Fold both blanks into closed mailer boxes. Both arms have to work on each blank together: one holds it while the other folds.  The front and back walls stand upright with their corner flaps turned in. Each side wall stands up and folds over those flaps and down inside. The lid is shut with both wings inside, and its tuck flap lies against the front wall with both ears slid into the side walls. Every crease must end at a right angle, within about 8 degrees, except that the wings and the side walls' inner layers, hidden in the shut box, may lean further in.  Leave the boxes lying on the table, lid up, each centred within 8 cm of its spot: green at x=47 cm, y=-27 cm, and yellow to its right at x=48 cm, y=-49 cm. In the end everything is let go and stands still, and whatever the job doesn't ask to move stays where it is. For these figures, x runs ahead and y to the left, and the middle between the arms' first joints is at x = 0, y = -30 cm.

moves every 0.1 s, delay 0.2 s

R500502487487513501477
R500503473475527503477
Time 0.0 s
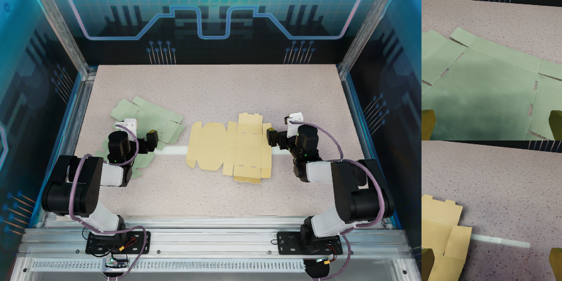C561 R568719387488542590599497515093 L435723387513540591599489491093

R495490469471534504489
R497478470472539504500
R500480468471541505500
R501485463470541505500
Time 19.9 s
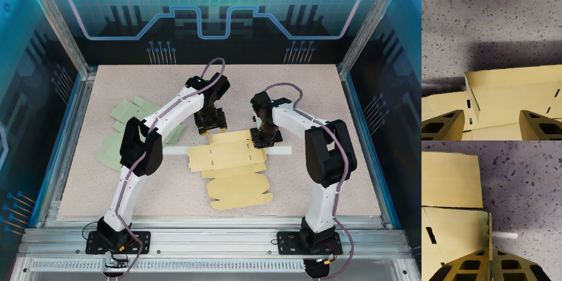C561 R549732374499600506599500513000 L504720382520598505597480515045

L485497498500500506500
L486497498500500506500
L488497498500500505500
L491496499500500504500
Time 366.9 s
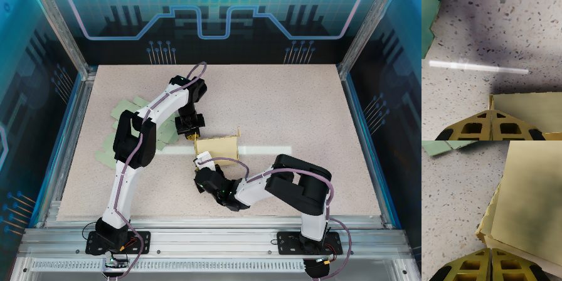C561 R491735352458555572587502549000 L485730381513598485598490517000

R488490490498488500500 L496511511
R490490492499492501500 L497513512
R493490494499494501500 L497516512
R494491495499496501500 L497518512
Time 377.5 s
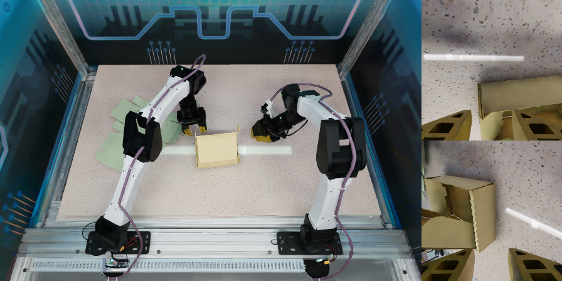C561 R540719376431572494572570504026 L487726384519595475598484513033

L494496486493500503500
L495497485496500503500
L496498485498500503500
L497499483500500503500
L501492488505500501500
L506483498509501498500
L510484507511501496500
L510492511511501496500
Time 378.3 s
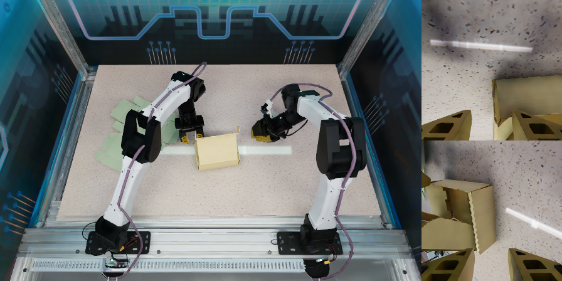C561 R540719376431572494572570504026 L484729376512593466599492515033

L510497509509500497500
L510500507508501498500
L512501507508501498500
L512505506507501499500
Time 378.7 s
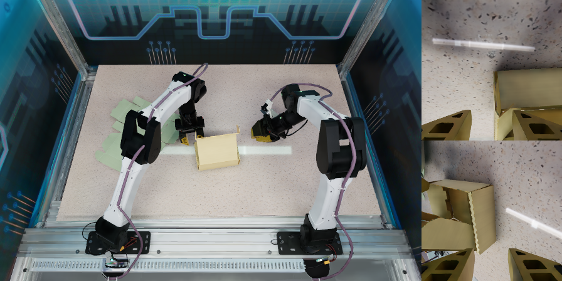C561 R540719376431572494572570504026 L484729375511593466599494515033

L511510505506501501500
L510509507506501500500
L509509508505501499500
L508510509505500498495
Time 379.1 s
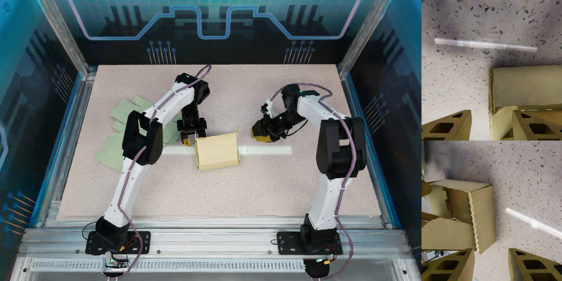C561 R540719376431572494572570504026 L486729373509594466599496514033

L507510509505500498495
L506511509505500498490
L505511509505501498490
L504511509505501498490
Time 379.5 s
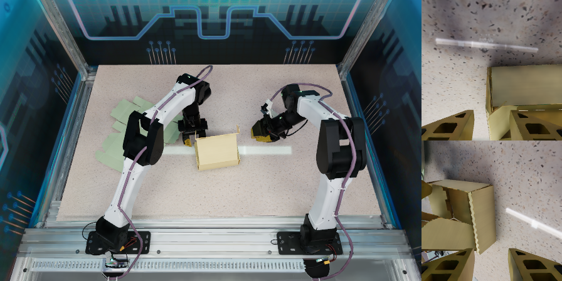C561 R540719376431572494572570504026 L486729373509594466599496514027

L503511509505501498491
L502511509505501498491
L501510509506501497493
L502509510506501497495
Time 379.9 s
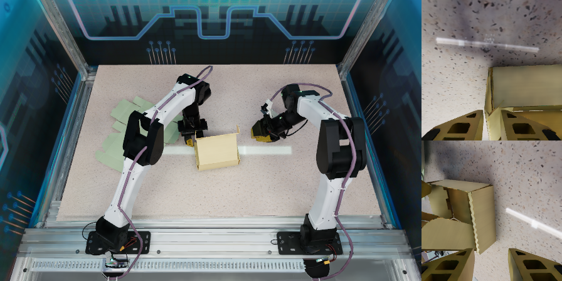C561 R540719376431572494572570504026 L486730373508594466599497514010

L504508511507501496495
L506507513508501496495
L506507513508501496495
L506507513508501496495
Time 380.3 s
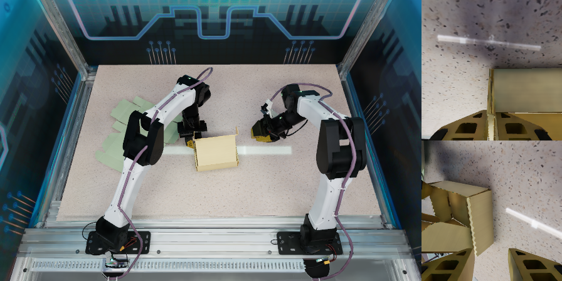C561 R540719376431572494572570504026 L485730372507593464599498514006

L506507513508501496505
L507507514508501496500
L508507516509501496500
L508507517509501496500
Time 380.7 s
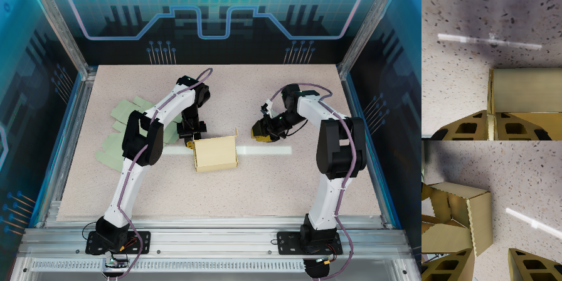C561 R540719376431572494572570504026 L485730371507593463599498514006

L508507517509501496500
L508506517508501496500
L508506517508501496500
L508506517508501496500
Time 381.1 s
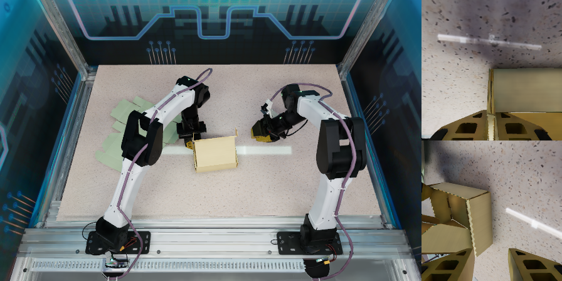C561 R540719376431572494572570504026 L485730371507593464599498514006

L508506516508501496500
L508506516508501496500
L507506515507501497500
L507506515507501497500
L507506515507501497500
L507506515507501497500
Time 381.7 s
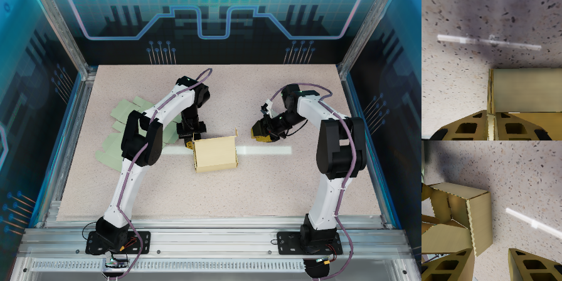C561 R540719376431572494572570504026 L485730371507593464599498514006

L507506515507501497500
L506506515507501497500
L506506515507501497500
L507506515507501497500
L507506515507501497500
L507506515507500497500
R500496498500500494495 L507505516509500497500
R501493496501501489495 L507504517510500497500
R500487494502501485500 L507502517513500498500
R497480493503501484500 L507500517516500498500
R496475492504500483500 L506498516520499499500
R498475493503501483500 L507495515522499501500
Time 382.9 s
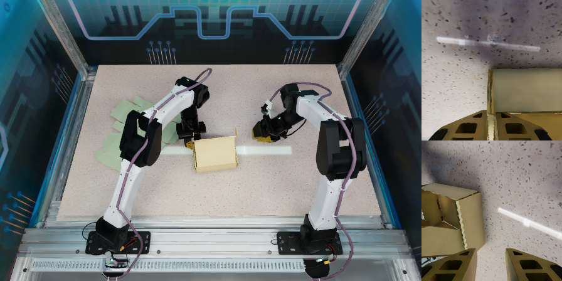C561 R541719375439579495579561506022 L484731371509594468599496514006

R493480498503498480500 L507491513524499502500
R486484501504495477500 L507488511524498502500
R479488503504492475500 L506486508522497501500
R477496503502492475500 L506484505520497501500
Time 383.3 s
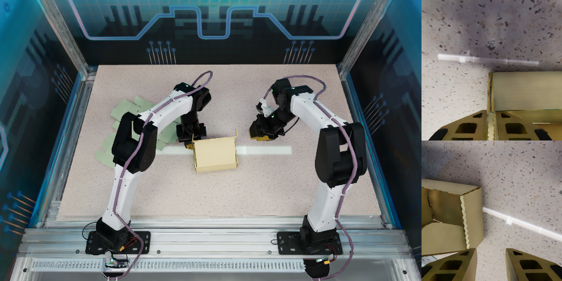C561 R538714374454589497588546512022 L485730371507599485599495511006

R483505500499498478500 L506485504517497500500
R490510496497503482500 L505486503514497500500
R494508493497506485500 L505488503510497499500
R492505495498506487500 L505489503507497499500
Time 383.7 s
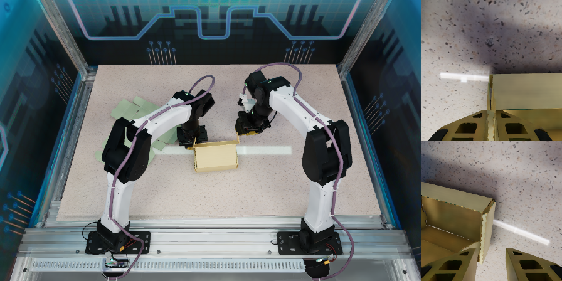C561 R529713375469595497593530522022 L485729370505600498599496510006

R488504496499506488500 L505490503505498499500
R486504496500505488500 L504490502504498499500
R490503497499504491500 L504490502504498498500
R495501498499503494500 L504490502504498498500
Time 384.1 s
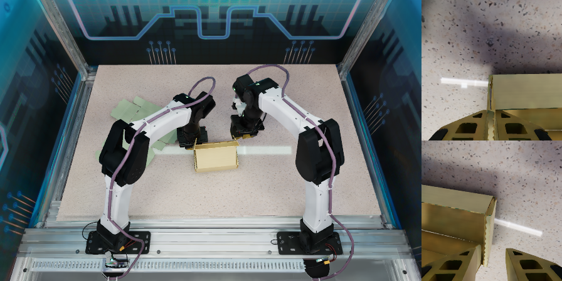C561 R524715373480598497596520518022 L485728370503600502599496510006

R500500500499503495500 L504490502504498498500
R501499500500503496500 L504490502503498498500
R501499501500502496500 L504490502503498498500
R501499501500502497500 L503491502502498498500
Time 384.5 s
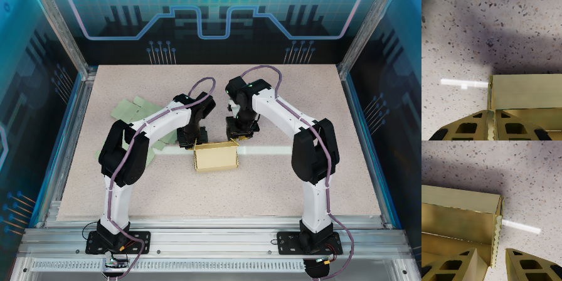C561 R523716372483598497597518517022 L485728370503600504599496511006

R500499501500502497500 L503492502
R500500500 L502493501
L502495500
L502496500
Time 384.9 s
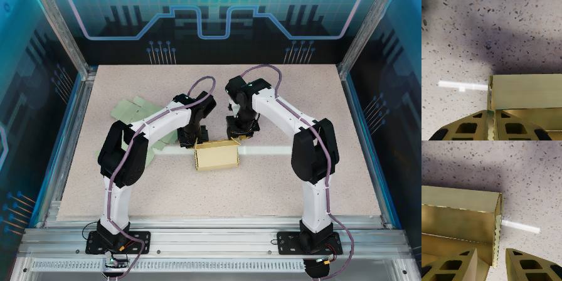C561 R523715373484599497597516515022 L486727371504600506599495512006

L502497500
L502498500
L502498500
L502498500
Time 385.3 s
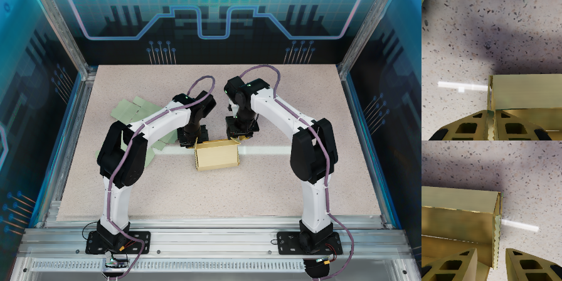C561 R523716372485599497598515515022 L486726371504600506599495513006

L502498500
L501498500
hold
hold
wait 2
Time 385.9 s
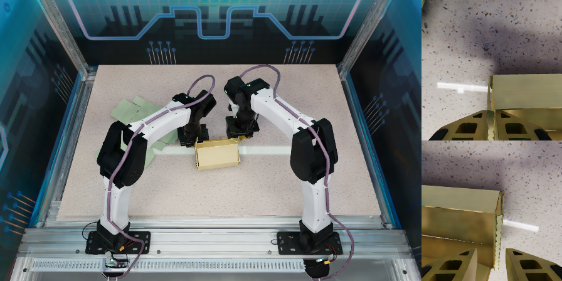C561 R523716372485599497598515515022 L486726371505600507599495513006

hold
R499498508499499500500
R499496517
R500494526
R503493528
R507495520499499500500
R507498511499498500500
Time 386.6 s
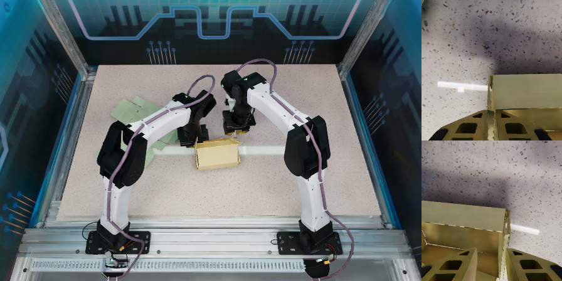C561 R520714379485599498598515515022 L486726371505600506599495513006

R524500500501496505495
R538499501505494510495 L500500499
R553496503509493514490 L500502498498498500500
R554483512515493518491 L500503497496495499500
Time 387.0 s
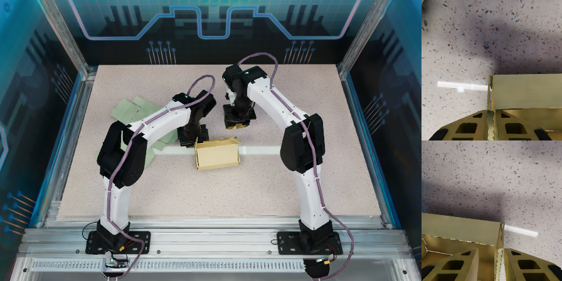C561 R526716381485599495597516516018 L486726371505600506599494513006

R541477507528484518494 L502505495492490498500
R531481497537475515495 L503509493490485497500
R526485485542470512495 L504514489488478496500
R524484488546469512500 L502520486485472497500
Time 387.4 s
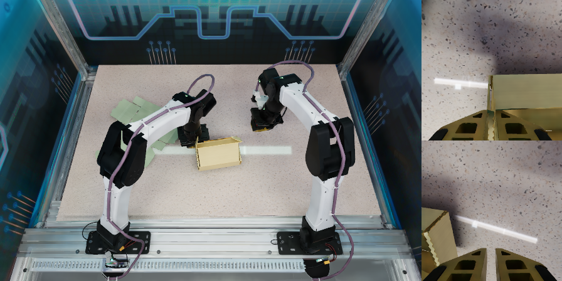C561 R546716378474596506594524524000 L488724370508600504598492518006

R507486495545472515500 L503522482486467497500
R489489497542475516500 L503524477486463497500
R472491497539475517505 L504525474488463498500
R467490494538475518500 L509517476492463498500
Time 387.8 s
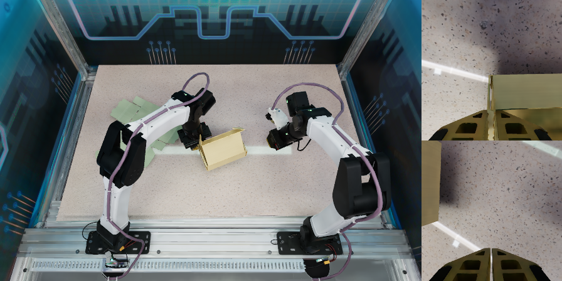C561 R553717367461588527583521552000 L489726366513599497589490545006

R467487493539476518500 L514507482498467497500
R467484493540477518500 L517502483500470497500
R463486495538484518500 L515504485500475498500
R458488498535490517500 L512508488500479499500
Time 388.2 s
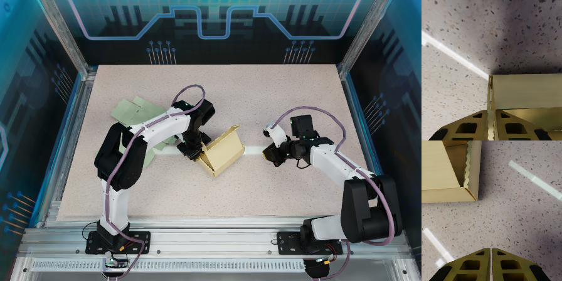C561 R547722360444574538569516570000 L491729359515599495570493571006

R456496493529493516500 L507510492499486500500
R458501489525496516500 L502509495500492500500
R473494498520500512500 L500508498500495500500
R487484508517502510500 L499508498
